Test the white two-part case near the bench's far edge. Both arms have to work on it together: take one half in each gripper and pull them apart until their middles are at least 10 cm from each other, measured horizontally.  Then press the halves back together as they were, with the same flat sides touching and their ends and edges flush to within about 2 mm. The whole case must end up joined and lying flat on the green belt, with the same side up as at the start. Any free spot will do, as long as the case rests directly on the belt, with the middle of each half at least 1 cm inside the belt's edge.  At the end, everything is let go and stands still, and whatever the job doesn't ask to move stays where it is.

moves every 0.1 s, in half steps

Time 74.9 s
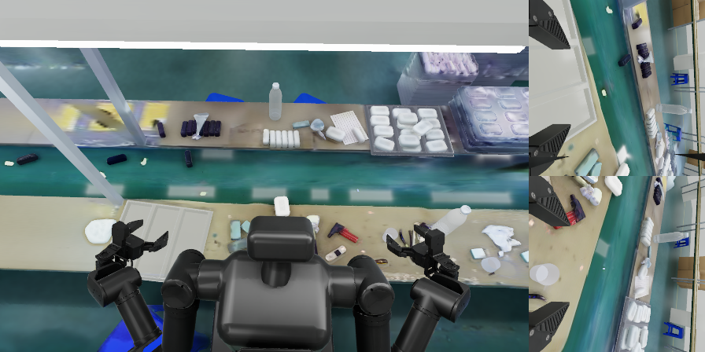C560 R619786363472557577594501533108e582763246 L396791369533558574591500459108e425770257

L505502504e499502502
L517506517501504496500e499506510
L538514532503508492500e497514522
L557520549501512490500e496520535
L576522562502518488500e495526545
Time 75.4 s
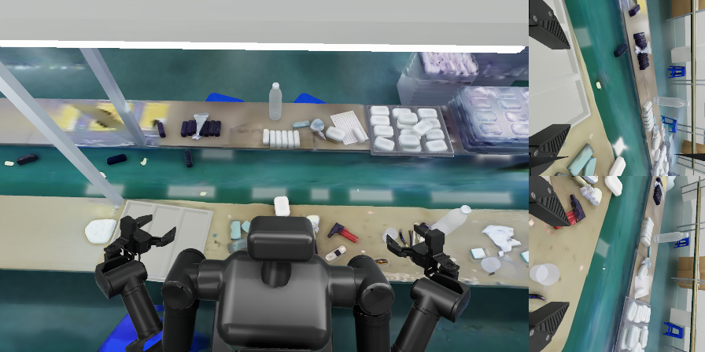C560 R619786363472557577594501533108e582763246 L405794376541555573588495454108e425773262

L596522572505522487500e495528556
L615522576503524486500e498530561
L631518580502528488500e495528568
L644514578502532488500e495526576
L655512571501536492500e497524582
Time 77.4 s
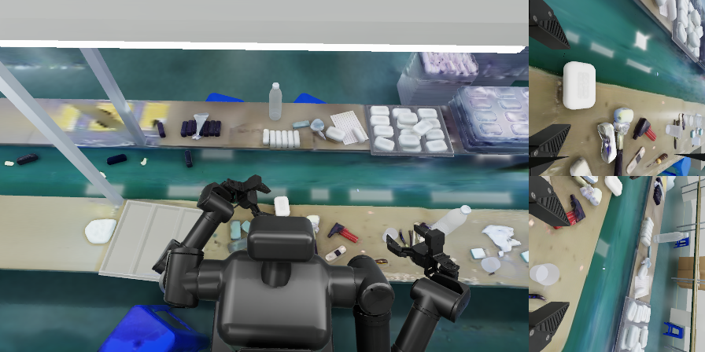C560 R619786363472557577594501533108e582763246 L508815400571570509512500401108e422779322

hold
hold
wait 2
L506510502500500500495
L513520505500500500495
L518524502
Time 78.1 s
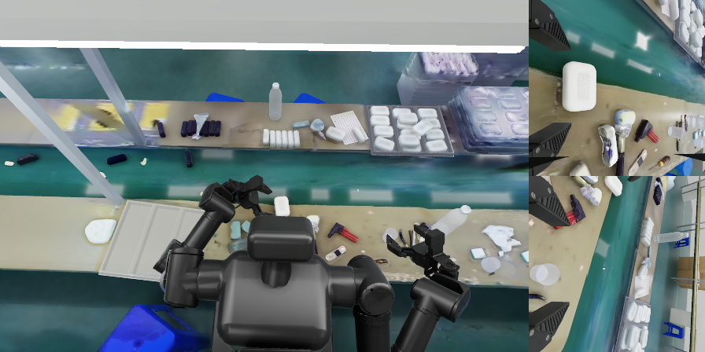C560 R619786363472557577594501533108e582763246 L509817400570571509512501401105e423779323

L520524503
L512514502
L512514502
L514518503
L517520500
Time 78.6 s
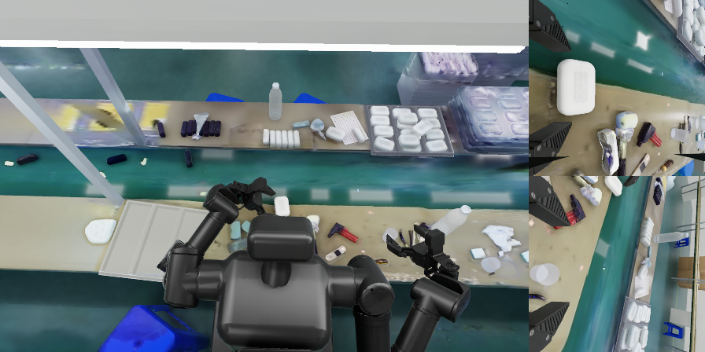C560 R619786363472557577594501533108e582763246 L513822401570571509512501401103e426780323

L513514500
L508508501
L506506500
L504504499500502500462
L503500499500502500462
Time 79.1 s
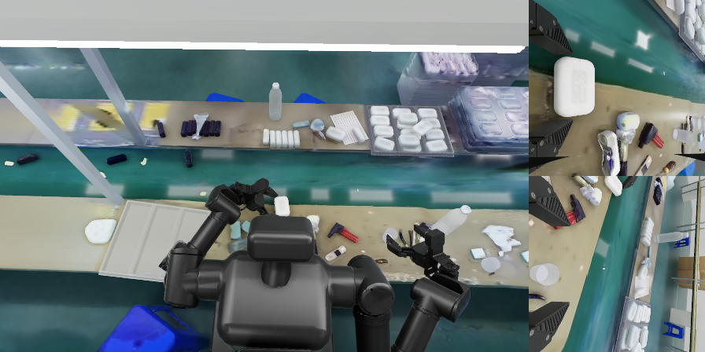C560 R619786363472557577594501533108e582763246 L515824401570571509512501401093e427780324

L502500501500502500468
L503500499500500500477
L501500498500500500477
L501500498500500500477
L500488500
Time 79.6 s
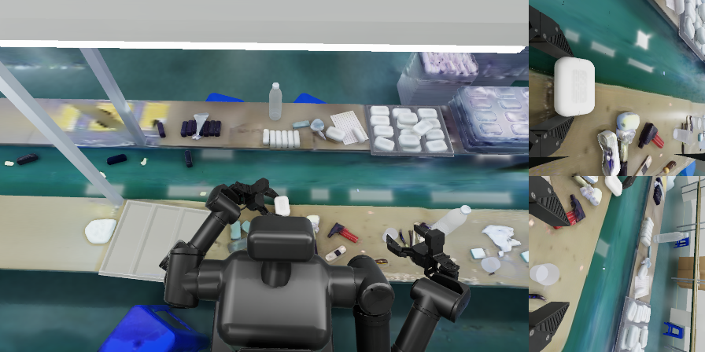C560 R619786363472557577594501533108e582763246 L515824401570571508511500401089e427780324

L500478500
L499470504
L496468505
L495466507
L495466507
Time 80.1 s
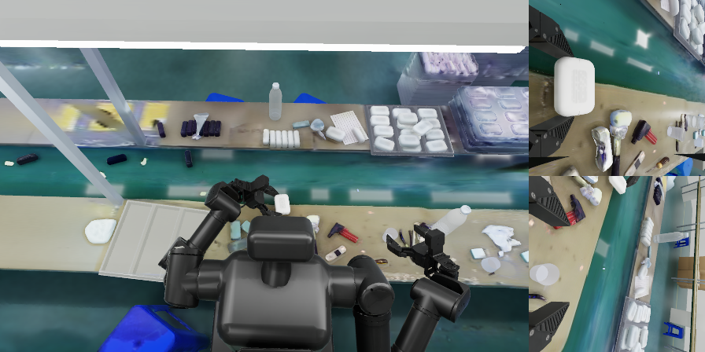C560 R619786363472557577594501533108e582763246 L515818401570571508511500401089e427779325

L495476507
L498488506
L499496504
L499496504e492494506
L499496504e492494506
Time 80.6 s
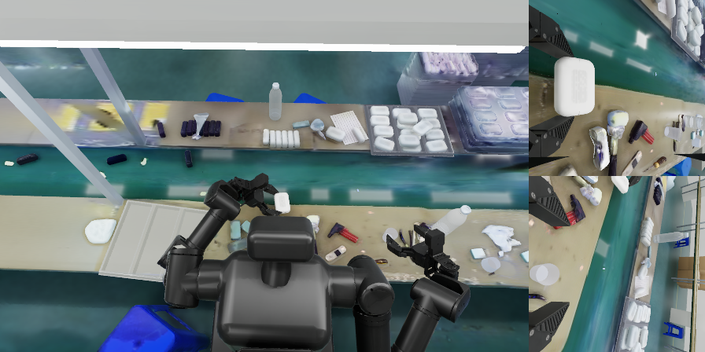C560 R619786363472557577594501533108e582763246 L514816402570571508511500401089e426779326

L497496501
hold
hold
hold
hold
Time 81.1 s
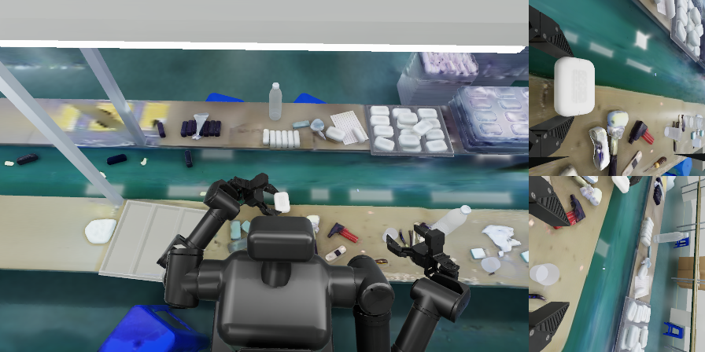C560 R619786363472557577594501533108e582763246 L514815402570571508511501401089e426778326

hold
hold
L500502506e502498505
L500506519e506496513
L498510535500502500490e513494524
L498512548500504500490e520490534
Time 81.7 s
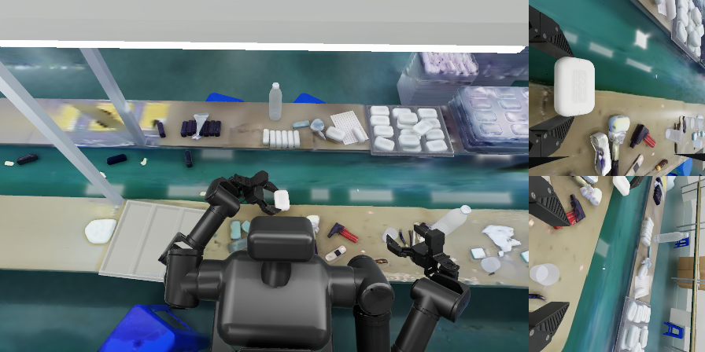C560 R619786363472557577594501533108e582763246 L514817406570571507510501400089e427777330

L495514557502504501490e523486542
L492514565502504501490e526482547
L493514568500504500490e530478553
L494510566500506500490e532474555
L494508559500506500490e532470554
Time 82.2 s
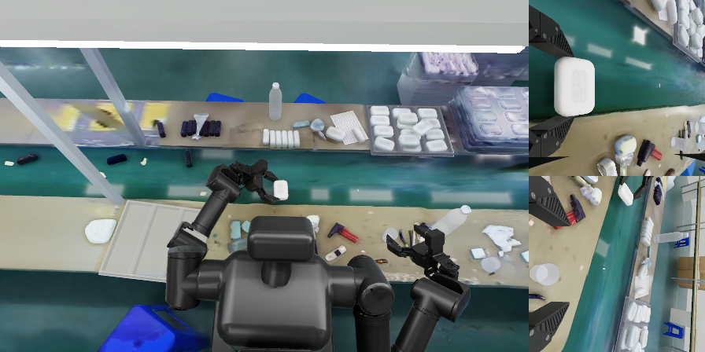C560 R619786363472557577594501533108e582763246 L513820421571571504504502400089e434772342

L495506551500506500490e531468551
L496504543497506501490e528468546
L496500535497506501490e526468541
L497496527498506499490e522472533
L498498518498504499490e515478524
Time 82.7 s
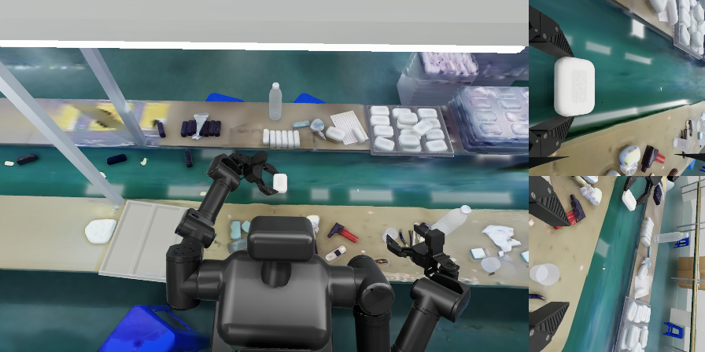C560 R619786363472557577594501533108e582763246 L513821429571571499498500400088e441766351

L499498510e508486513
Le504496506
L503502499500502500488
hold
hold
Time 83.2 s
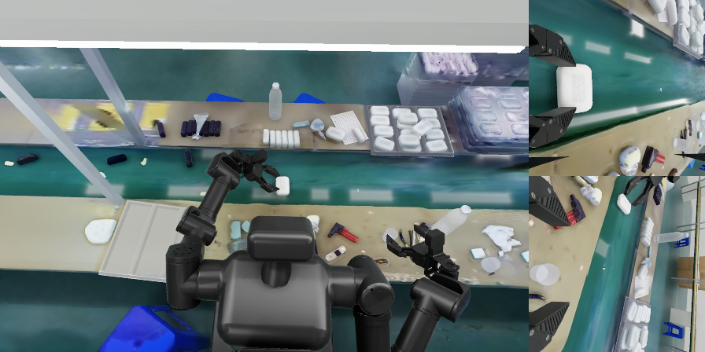C560 R619786363472557577594501533108e582763246 L513821430571571498497500400065e442764353

hold
hold
L499498502500500500540
L499500502500500500540
L500500500500500500533
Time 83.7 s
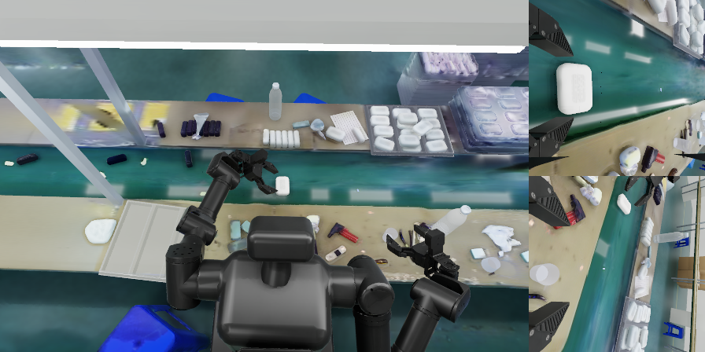C560 R619786363472557577594501533108e582763247 L513821430571571498497500400098e442764353

L500500500500500500516
L500500500500500500505
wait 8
R497502503e501502503
R488508517502498505500e502510511
R475514536507494511500e504520525
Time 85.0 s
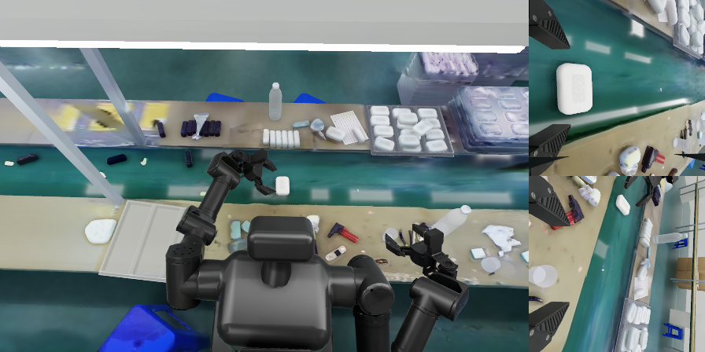C560 R617787365470555578594503534108e582764249 L513821430571571498497500400108e442764353

R462520555508488513500e507530541
R445524572509484516500e509536554
R427526589512482519500e507540564
R408528599514478522500e508542575
R392526609512472521500e510542588
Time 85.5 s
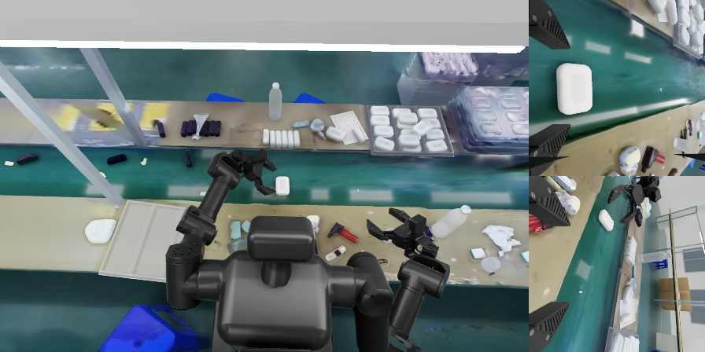C560 R600794386450542576586513549108e584773264 L513821430571571498497500400108e442764353

R374520613512468521500e510538599
R358512616511464517500e510532605
R343512610510460514500e507526613
R333504603509458510500e508518617
R331506589508456503500e507508619
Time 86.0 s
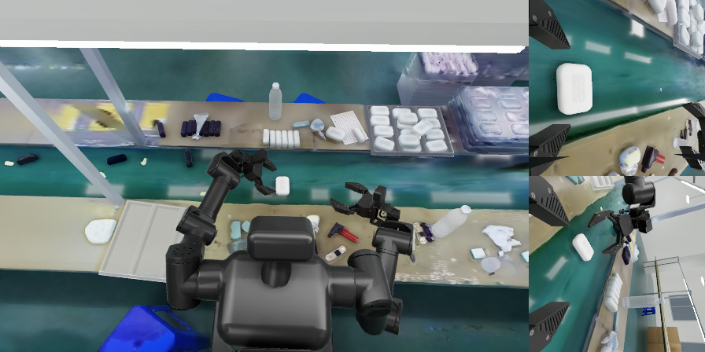C560 R562799412423529557563517576108e586779290 L513821430571571498497500400108e442764353

R333506573508454496500e507498619
R342510557505454491500e506488616
R358516544505454485500e507480615
R378522534505458479500e507472608
R403532523503462473500e506466599
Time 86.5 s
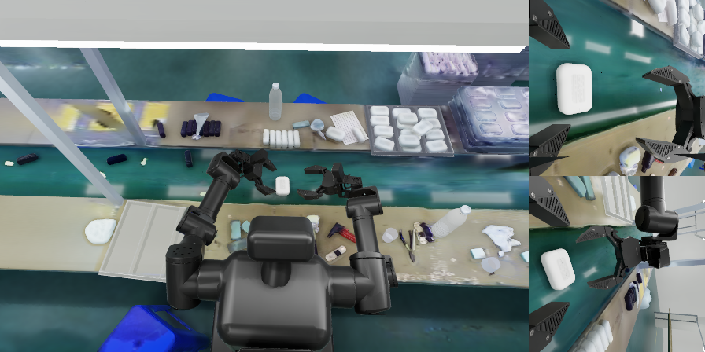C560 R528803424411536528533509594108e587776316 L513821430571571498497500400108e442764353

R428538517504464472500e506460593
R455540514504468472500e507458583
R479542512502474469500e507456572
R498542512502478469500e505458563
R512538513502480471500e504460554
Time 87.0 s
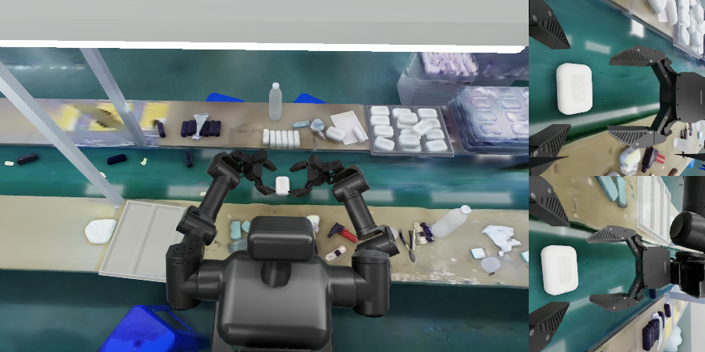C560 R518815427420560504507502600108e589766337 L513821430571571498497500400108e442764353

R523532514502486475500e505464546
R524524515503490480500e505470534
R522518510501492484500e504478525
R515510505500496489500e501486515
R508504503e502494505
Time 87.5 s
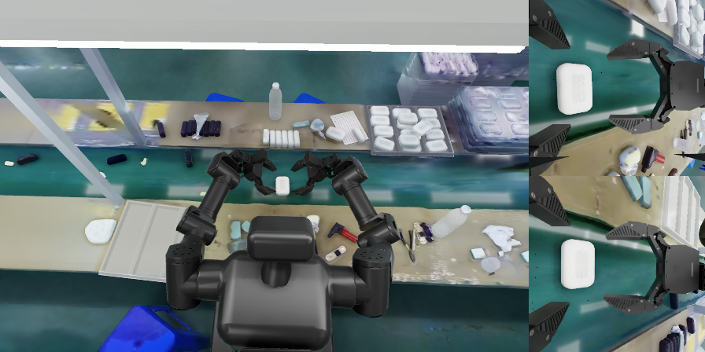C560 R523820429429570500500500600108e589760344 L513821430571571498497500400108e442764353

hold
hold
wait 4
R494510500500500500495 L503508499500498500494
R485518499500500500495 L506518496500496500494
R477522498 L506522494500496500495
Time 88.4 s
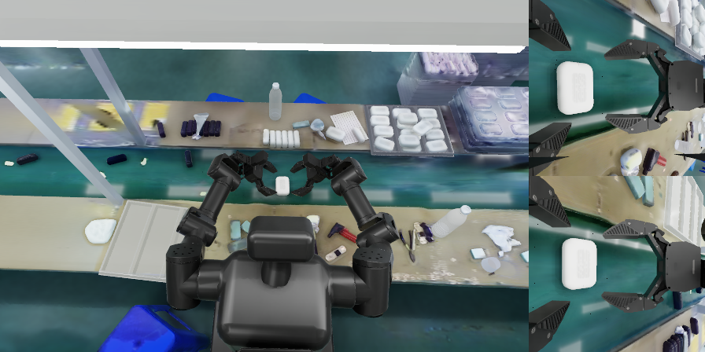C560 R522822429430571500500501600106e589760344 L513823430571571499498500400105e442765352

R479520499 L506518496501496498500
R481520500 L509518499e491496501
R481520500 L513520500e495490509
R482518498 L506522500
R485512499 L506512500
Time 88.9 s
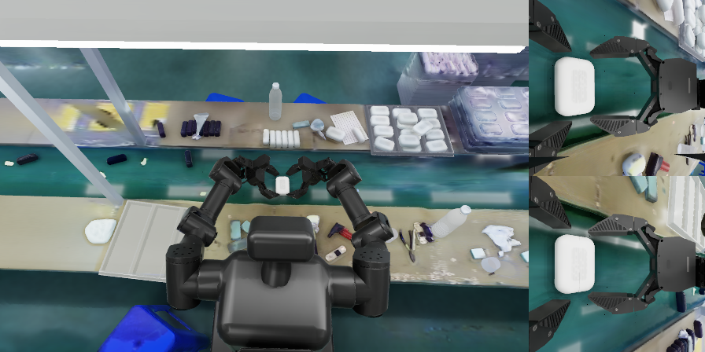C560 R518828429429571500500501600103e585761345 L516828429571570500500500400102e442764353

R492508499 L506506500
R494502500502500501462 L502502501499500502463
R496500499502500501462 L502500501500500500463
R498500499500498500466 L501498503502500501469
R500502500500500500477 L502500501502500501477
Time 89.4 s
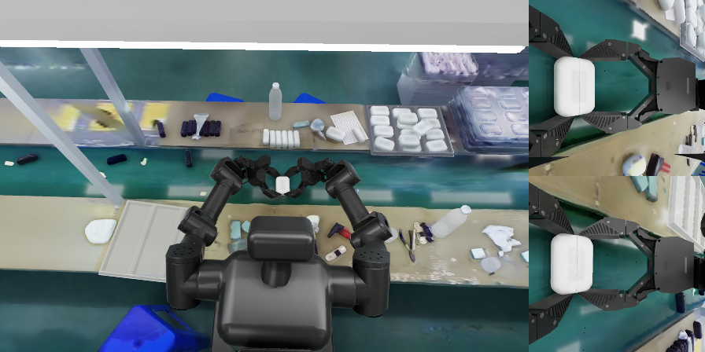C560 R517828429429571500500500600089e584761345 L516829429571571500500500400089e442764353

R500500500500500500477 L500500500500500500477
R499500497500500500477 L500500500500500500477
R498494499 L500492500
R500486500 L500486500
R506482500 L496480501e477494505
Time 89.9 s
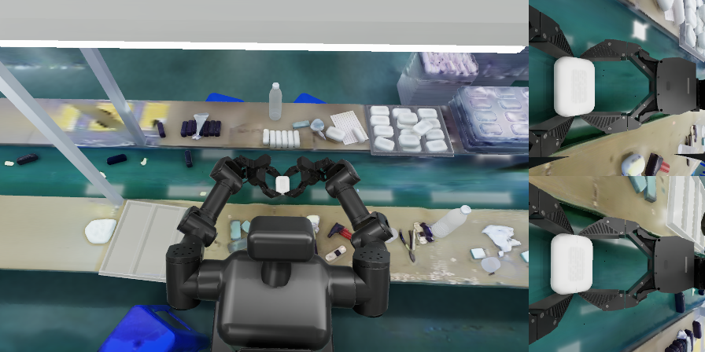C560 R516827429429571500500500600089e584761345 L516828429571571500500500400089e442765353

R513480500 L489478500e471492505
R518488502 L482486502
R525496502 L480494504
R519498500 L482496502
R515494501 L487496502
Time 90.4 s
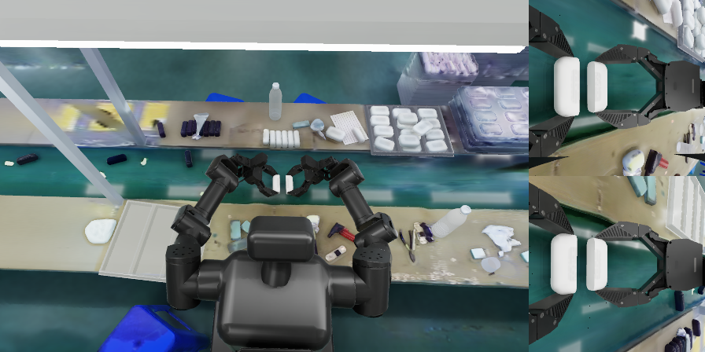C560 R521825429430571500500500600089e587760344 L512825429571571500500500400089e436764353

R513494500 L487496502
R512494502 L487498500
R510496501 L489498502
R510496501 L491498501e483492505
R510496501 L491496501e483490505
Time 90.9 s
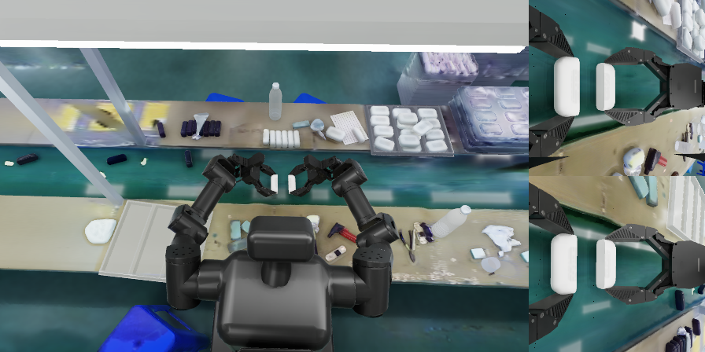C560 R523824429430571500500500600089e589760344 L510824429571570500500500400089e434763353

R508496501 L487500502
R508496501 L493498502
R508496501 L491498501
R508496501 L491496501
R508496501 L493496502
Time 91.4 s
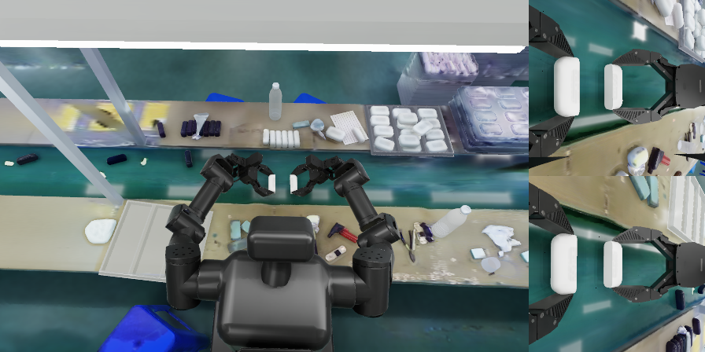C560 R525824429430571500500500600089e590760344 L508824429571571500500500400089e432763353

R508496501 L493498502
R508496501 L491498501
R510496501 L489498500
R508498501 L491498501
R506498502 L496496501
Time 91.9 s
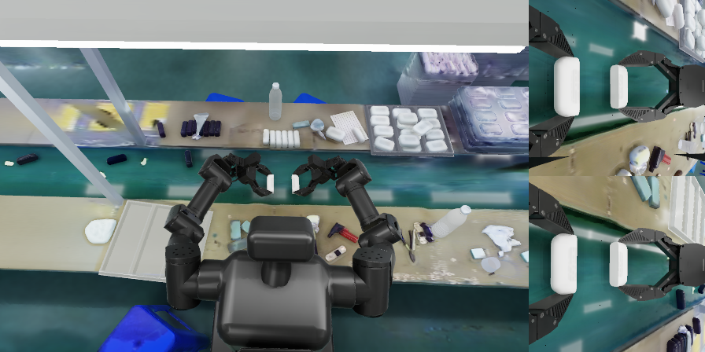C560 R527824429430571500500500600089e590760343 L506824429571571500500500400089e431763352

hold
hold
R499496502
R499496502
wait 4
R489500500 L513502500
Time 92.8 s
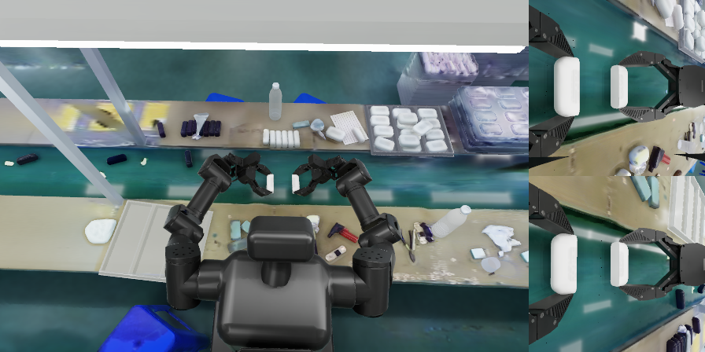C560 R527823429429571500500500600089e590759343 L506823429571571500500500400089e431763352

R477500500 L523502500
R468500500 L530502500
R469500498 L527502503
R473502497 L523502502
R475502498 L521500501
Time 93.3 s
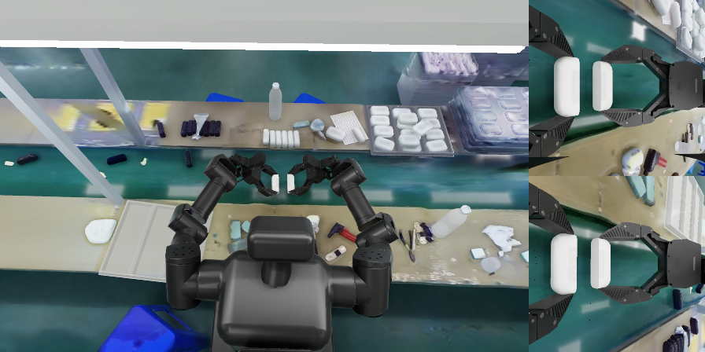C560 R521823429429571500500500600089e588760344 L512824429571570500500500400089e434763353

R477502498 L519502500
R482502498 L516500501
R484502499 L515502501
R484502499 L514502503
R487502500 L510502501e499490510
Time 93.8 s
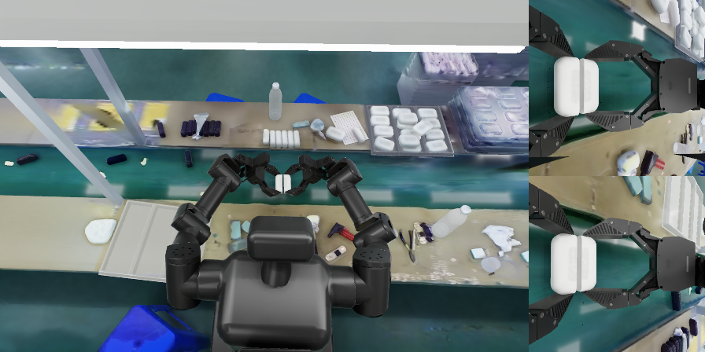C560 R518823429429571500500500600089e586761344 L516824429571570500501500400089e437763354

R490502499 L508500503e495488509
R488502498 L506500500
R490504499 L507504498
R491506497 L507506498
R492508497 L507506498
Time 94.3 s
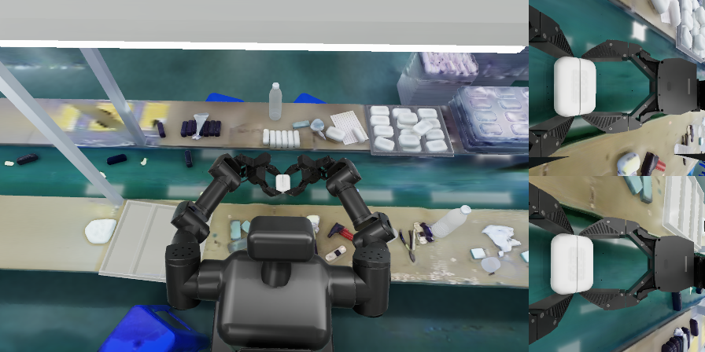C560 R517824429429571500501500600089e586761345 L516824429571571501501500400089e436761355

R494510498 L504508499
R496510499 L502508501
R496510499 L502508501
R496510499 L502508501
R496510499 L504508501
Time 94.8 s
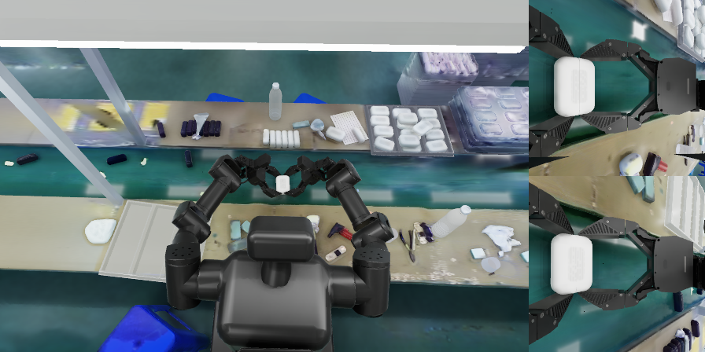C560 R517826429429571500500500600089e585761345 L516827429571570500500500400089e437761355

R496510499 L504508501e499490508
R496508499 L502506501e497490509
R494508498 L500506500
R496508499 L500508500
R498510499 L500508500
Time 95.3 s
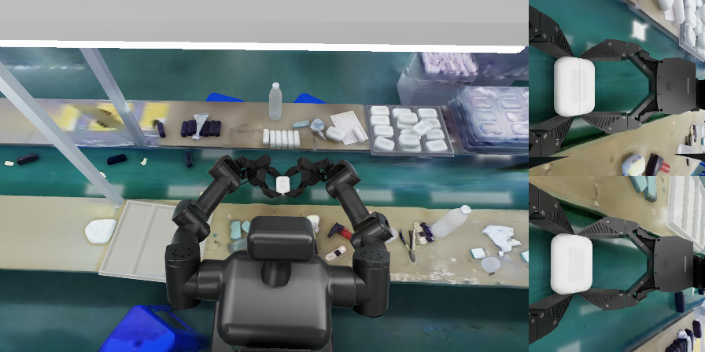C560 R517828429429571500500500600089e584761345 L516828429571570500500500400089e437760356

R498506499 L502506501
R498504499
hold
hold
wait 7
R498502499500500500520 L500500500500500500520
